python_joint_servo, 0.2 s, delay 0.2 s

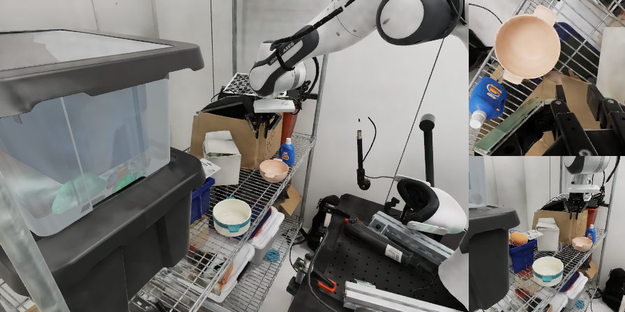R joints -6 37 -14 -95 9 138 23, 681 -230 200, 11 -7 -99, 73 68 3, 29. Camera 219 621 650, 50 -72 -49, -82 -57 0
arm.servo_j([-0.106, 0.640, -0.248, -1.651, 0.153, 2.403, 0.409])
arm.gripper.move(0.029)

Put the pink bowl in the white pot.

arm.servo_j([-0.221, 0.577, -0.213, -1.775, 0.222, 2.426, 0.232])
arm.gripper.move(0.030)
